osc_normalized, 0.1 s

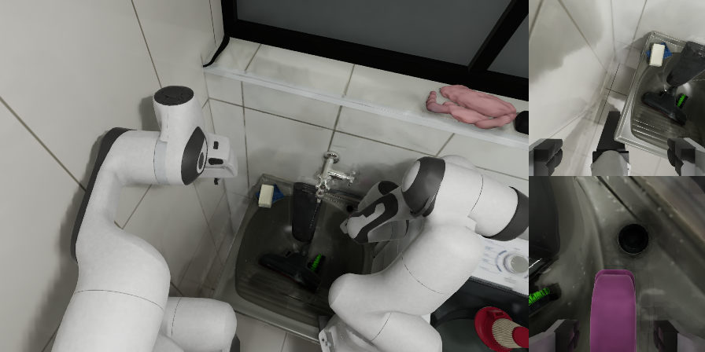R 387 -343 29, 7 4 -100, 46 -89 0, 55. L 316 199 452, 0 1 -100, -1 -100 -1, 78. Camera -108 49 1107, 55 -2 -83, -2 -100 1

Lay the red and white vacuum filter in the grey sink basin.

[-0.020, -0.010, 0.094, 0.000, 0.000, 0.000, -0.45, 0.000, 0.000, 0.000, 0.000, 0.000, 0.000, -1.00]
